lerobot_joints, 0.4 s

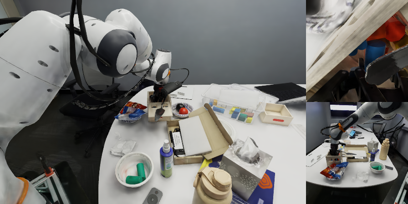R joints 2 50 18 -83 -8 134 -73, 693 234 78, 0 15 -99, -100 -2 0, 39. Camera 134 -337 602, 57 63 -54, 72 -69 -5
{"j1.pos": 2.1, "j2.pos": 50.3, "j3.pos": 18.4, "j4.pos": -82.9, "j5.pos": -7.5, "j6.pos": 134.2, "j7.pos": -73.2, "grip.pos": 45}

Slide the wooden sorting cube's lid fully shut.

{"j1.pos": 0.7, "j2.pos": 40.4, "j3.pos": 19.3, "j4.pos": -87.0, "j5.pos": -6.0, "j6.pos": 128.7, "j7.pos": -69.3, "grip.pos": 18}
